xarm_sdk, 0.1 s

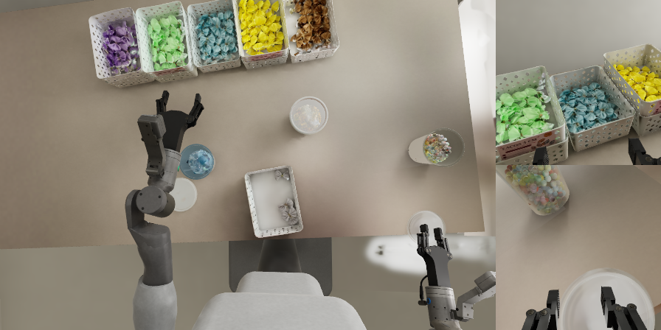R 134 -395 48, 89 -8 -44, -26 -90 -35, 38. L 470 227 191, 96 -13 -27, -13 -99 2, 72. Camera 296 -3 860, 2 11 -99, 0 -99 -11
right.set_servo_cartesian([134.2, -395.4, 47.9, -141.5, -55.3, -49.5])
right.set_gripper_position(445)
left.set_servo_cartesian([469.9, 227.3, 191.1, 176.4, -74.4, -3.9])
left.set_gripper_position(850)

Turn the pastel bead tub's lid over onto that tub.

right.set_servo_cartesian([115.5, -394.8, 48.1, -130.3, -50.1, -62.8])
right.set_gripper_position(403)
